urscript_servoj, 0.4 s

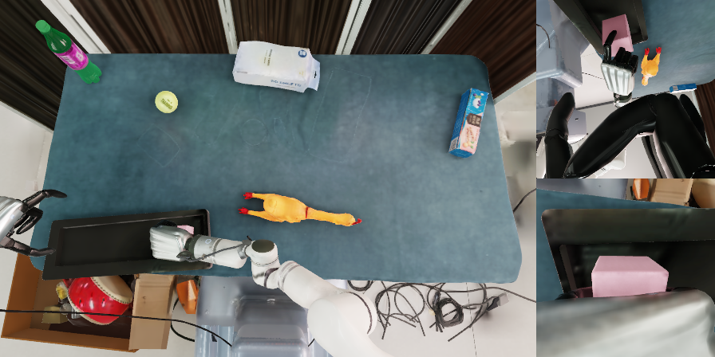R joints 100 -125 16 -30 -115 27 3, 350 258 62, 4 11 -99, -5 99 10, 67, tips -20 83 130, -31 140 143, -31 76 88, -43 82 70, -59 83 59. L joints -27 -40 9 -66 109 72 -68, 369 449 268, -4 -76 -65, 97 -18 16, 104, tips 31 65 137, 45 159 139, 41 79 87, 54 82 72, 65 80 56. Camera 300 -8 899, 25 2 -97, -1 -100 -2
servoj([1.7522, -2.1835, 0.2824, -0.5304, -2.0090, 0.4756, 0.0475]) # right
rq_move(92) # right
set_thumb([-0.020, 0.083, 0.130]) # right
set_index([-0.031, 0.140, 0.143]) # right
set_middle([-0.031, 0.076, 0.088]) # right
set_ring([-0.043, 0.082, 0.070]) # right
set_little([-0.059, 0.083, 0.059]) # right
servoj([-0.4795, -0.7024, 0.1551, -1.1572, 1.9057, 1.2647, -1.1855]) # left
rq_move(0) # left
set_thumb([0.031, 0.065, 0.137]) # left
set_index([0.045, 0.159, 0.139]) # left
set_middle([0.041, 0.079, 0.087]) # left
set_ring([0.054, 0.082, 0.072]) # left
set_little([0.065, 0.080, 0.056]) # left

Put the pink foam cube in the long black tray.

servoj([1.7537, -2.1924, 0.2769, -0.5161, -2.0113, 0.4813, 0.0551]) # right
rq_move(42) # right
set_thumb([-0.021, 0.078, 0.134]) # right
set_index([-0.030, 0.145, 0.143]) # right
